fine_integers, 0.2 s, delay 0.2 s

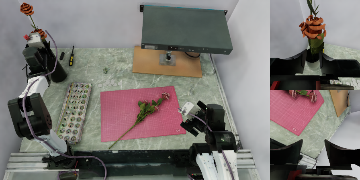R 164 -307 137, 70 15 -70, 63 -60 49, 86. L 511 456 241, 96 25 -10, 25 -97 0, 44. Camera -170 6 949, 52 -2 -85, -2 -100 1
16438,-30725,13709,23981,12759,10976,8580,51089,45616,24089,-21939,-2813,-19874,4439

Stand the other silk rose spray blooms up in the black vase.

16449,-30721,13726,23976,12757,10986,8580,49890,45306,24374,-21960,-2804,-19855,4978
